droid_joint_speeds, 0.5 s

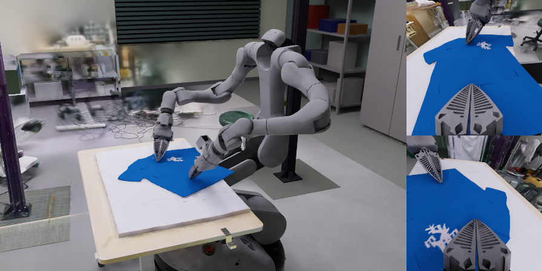R joints -77 -38 -15 -106 -7 -30 62, 539 -105 38, 36 61 -71, 93 -32 19, 0. L joints 78 73 30 -120 -30 27 -37, 447 125 35, 28 -61 -74, -95 -29 -11, 0. Camera 961 1686 828, -32 -88 -34, -94 34 0

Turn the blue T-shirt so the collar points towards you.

[-0.27, -0.19, 0.14, -0.29, 0.14, -0.09, -0.02, 1.00, -0.17, -0.25, 0.03, 0.25, 0.22, -0.01, -0.15, 1.00]
